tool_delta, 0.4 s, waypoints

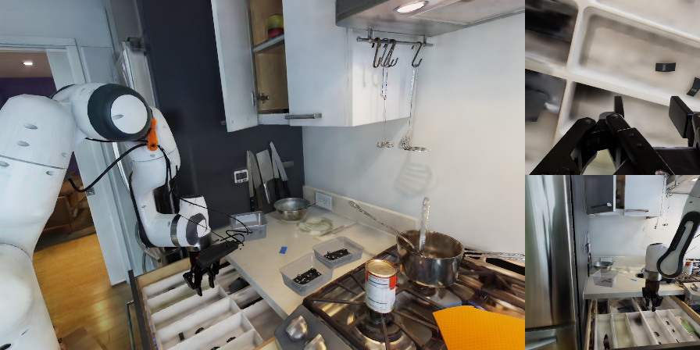R -256 597 780, 0 100 -2, -66 -2 -75, 48. Camera 580, -2 25 97, 100 9 0

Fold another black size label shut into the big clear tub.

R507555601502499497500
